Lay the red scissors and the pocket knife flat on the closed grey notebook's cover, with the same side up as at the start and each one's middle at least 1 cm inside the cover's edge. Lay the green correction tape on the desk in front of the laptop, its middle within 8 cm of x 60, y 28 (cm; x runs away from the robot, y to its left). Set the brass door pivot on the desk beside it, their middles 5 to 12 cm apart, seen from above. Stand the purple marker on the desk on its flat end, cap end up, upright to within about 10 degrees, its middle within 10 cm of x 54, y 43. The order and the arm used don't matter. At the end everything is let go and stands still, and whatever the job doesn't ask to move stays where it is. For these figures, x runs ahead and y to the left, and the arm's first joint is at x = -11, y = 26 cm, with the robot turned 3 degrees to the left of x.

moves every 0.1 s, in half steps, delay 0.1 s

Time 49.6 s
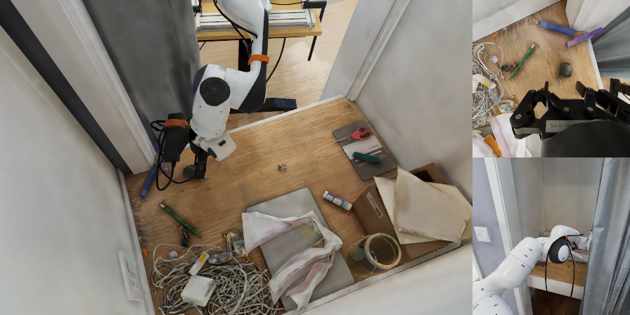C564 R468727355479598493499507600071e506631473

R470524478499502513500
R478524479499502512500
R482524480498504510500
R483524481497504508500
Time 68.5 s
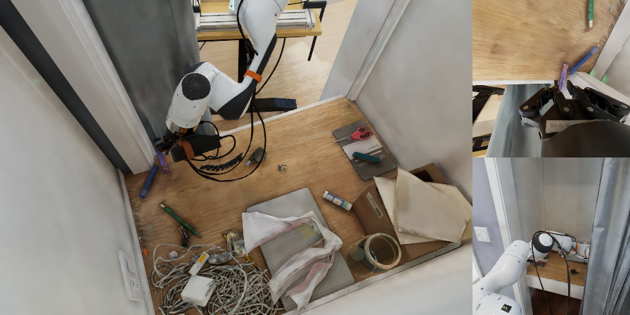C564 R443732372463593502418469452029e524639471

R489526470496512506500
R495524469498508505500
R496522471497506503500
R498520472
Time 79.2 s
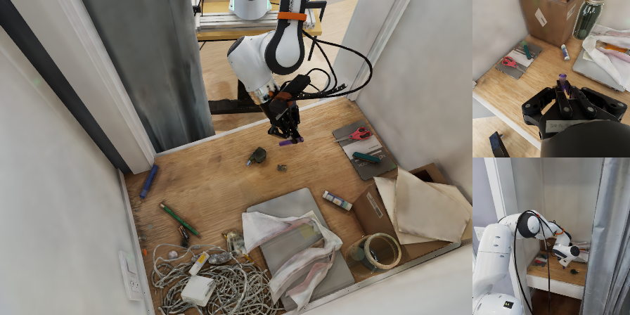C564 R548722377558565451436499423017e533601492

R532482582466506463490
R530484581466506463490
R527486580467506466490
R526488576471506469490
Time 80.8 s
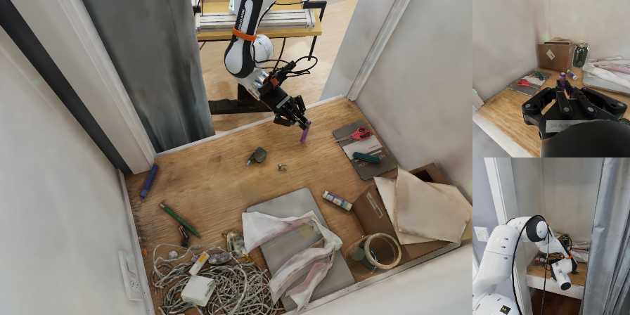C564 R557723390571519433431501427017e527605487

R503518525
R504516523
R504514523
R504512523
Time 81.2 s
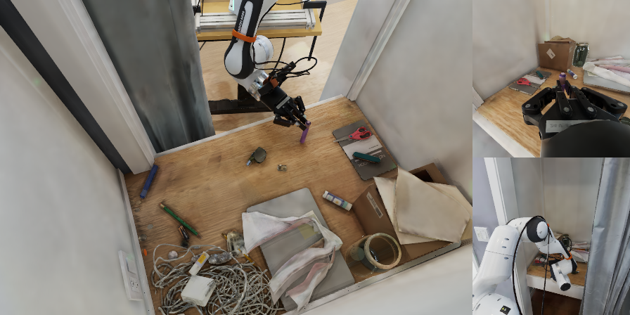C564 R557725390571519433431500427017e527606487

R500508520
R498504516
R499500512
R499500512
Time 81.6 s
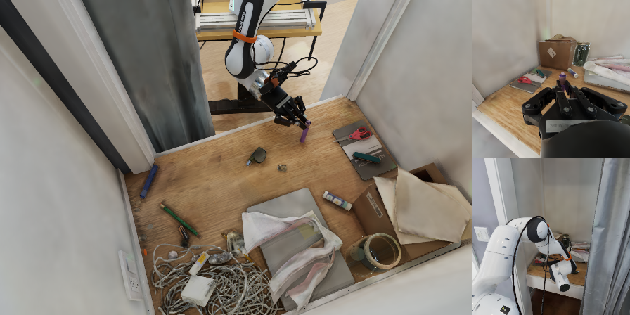C564 R557726392571519432431500428017e527606487

R500500509
R499500507
hold
hold
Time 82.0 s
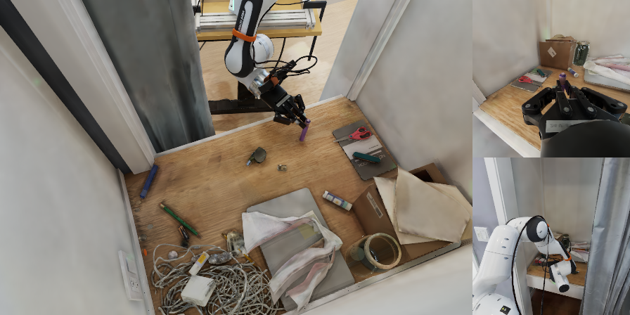C564 R557726393571520432431500428017e527605487

hold
hold
hold
hold
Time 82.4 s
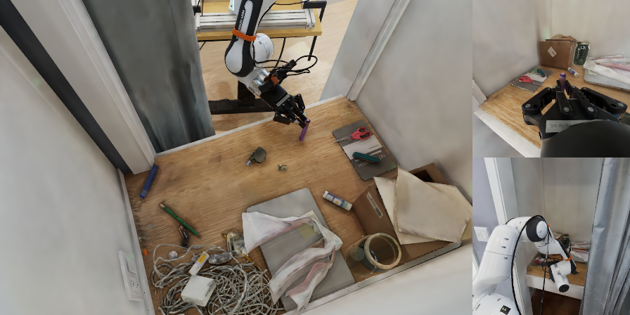C564 R557726393571520432431500428017e527605487

hold
hold
hold
R501500497499500498538
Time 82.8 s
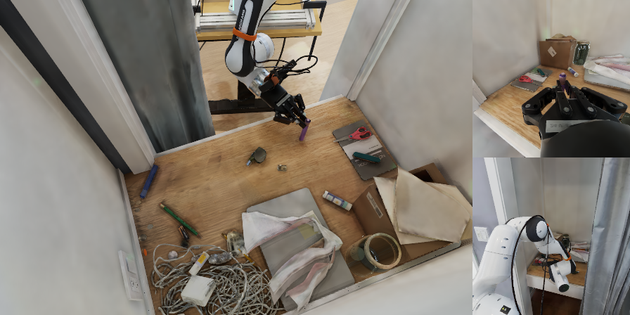C564 R557726393571521432431500428017e527605487

R501500497499500498538
R501500497499500498537
R501500497499500498528
R501500497499500498520
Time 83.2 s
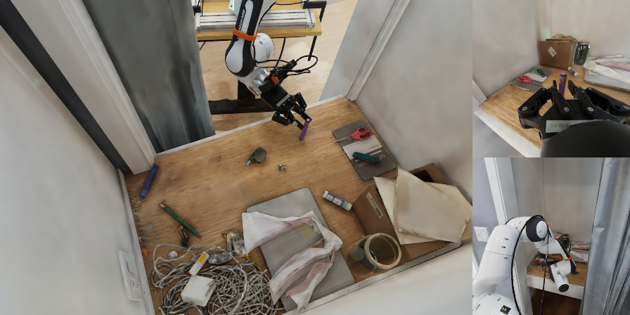C564 R557726393571521432431500428044e527605487

R499500498499500498511
hold
hold
hold
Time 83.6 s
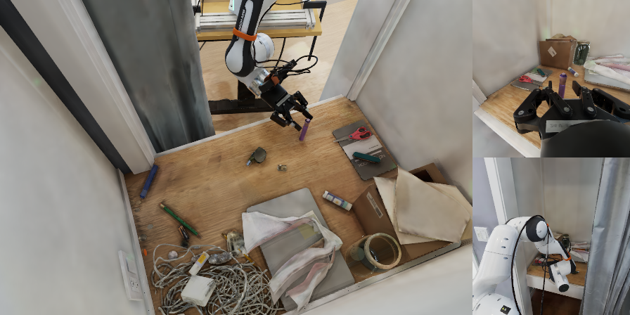C564 R557726393571520432431500428055e527605487

hold
hold
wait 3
R488490508
R476480520
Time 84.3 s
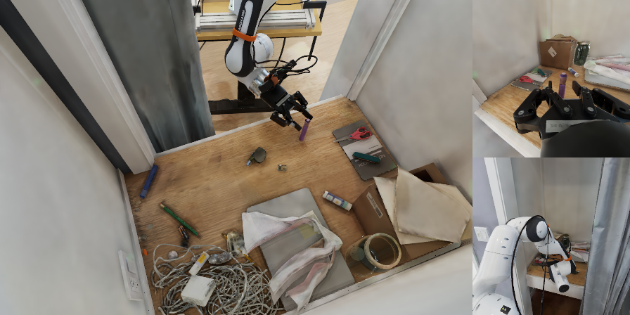C564 R557726393571520432431500428055e527605487

R460466538
R450454555
R447442563
R448434565
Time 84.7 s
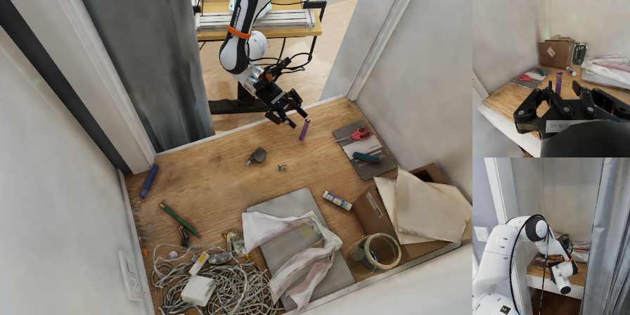C564 R552724396571520432431499428055e526603488

R459436560
R467444554
R481454546
R490464535
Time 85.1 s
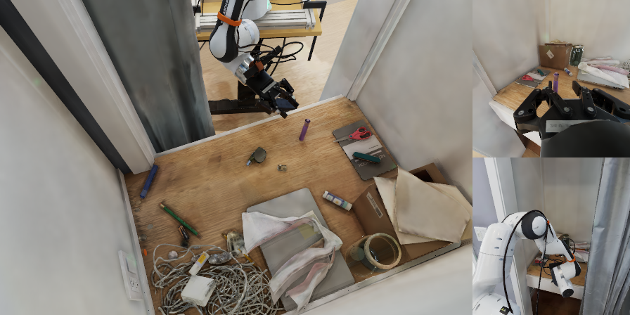C564 R544718402570520432430500428055e522597493

R497474528
R499480522
R500482520
R501484517
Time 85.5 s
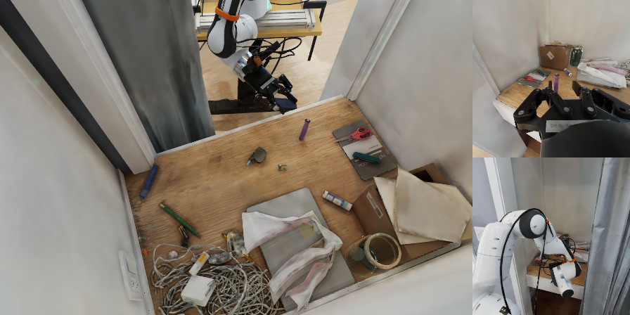C564 R544717404570520432430500428055e521596495

R500482515
R500482515
R499484513
R500486509
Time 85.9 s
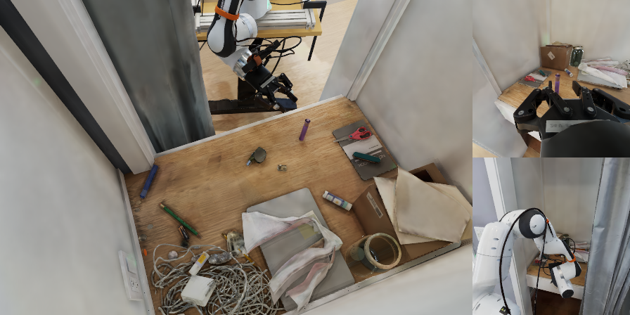C564 R544715405571520432431500428055e521595496

R500492504
hold
R502504499
R502508499
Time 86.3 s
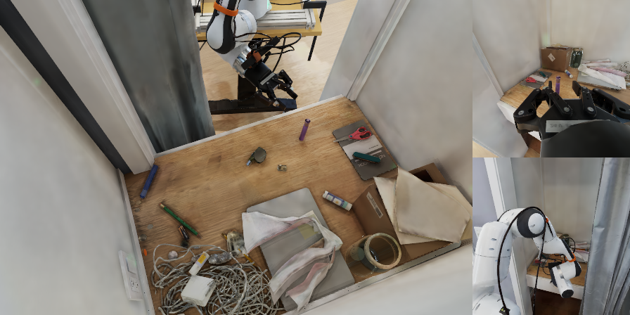C564 R543714406571519432431500428055e520593497

R501508497
R501508497
R501508497
R501508497
R501506497
R498506496
R498504496
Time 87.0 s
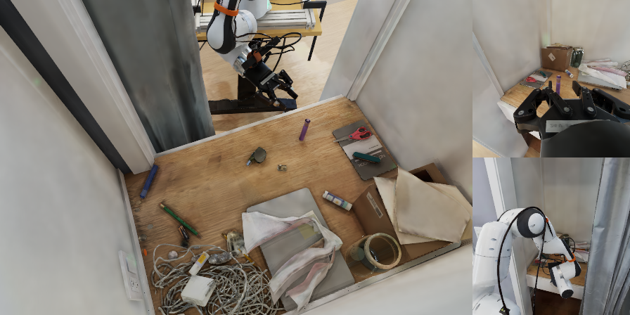C564 R544714406571520432431500428055e520593497

R498504496
R498504496
R500504496
R500502496
R500502496
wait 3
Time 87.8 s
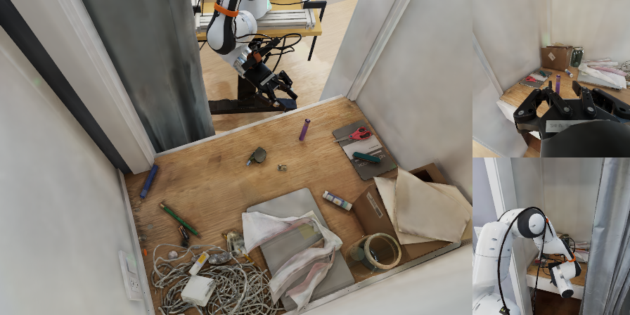C564 R544715406571520432431500428055e520594497

hold
hold
hold
hold
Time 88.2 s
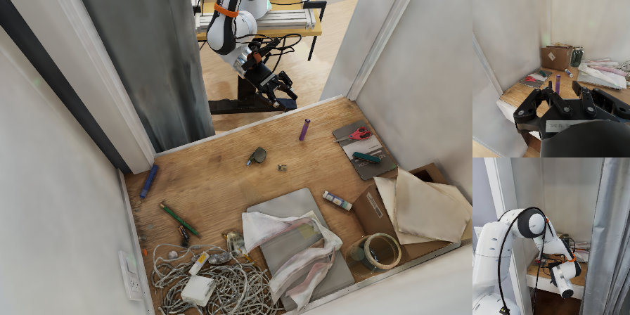C564 R544715406571520432431500428055e520594497

hold
hold
hold
hold
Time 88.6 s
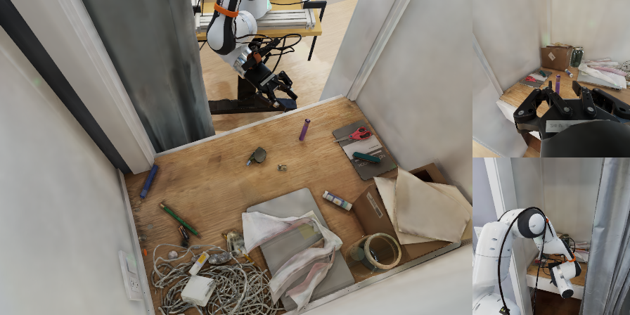C564 R544715406571520432431500428055e520594497

hold
hold
hold
hold
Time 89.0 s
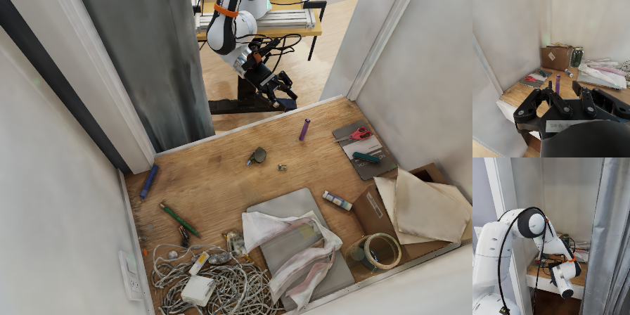C564 R544715406571520432431500428055e520594497

done
